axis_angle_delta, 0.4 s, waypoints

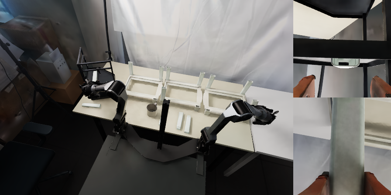R 300 -602 179, 83 -7 -55, -2 99 -16, 34. L 201 579 218, 78 36 -51, -41 91 0, 56. Camera -542 -38 1048, 64 17 -75, 25 -97 0

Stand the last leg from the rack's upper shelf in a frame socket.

right position: 0.1 -0.3 0.0; rotation: -0.65 -0.71 -0.26 1.7; gripper: 0.0
left position: 0.0 0.2 0.2; rotation: 0.07 -0.92 0.39 0.7; gripper: 5.5
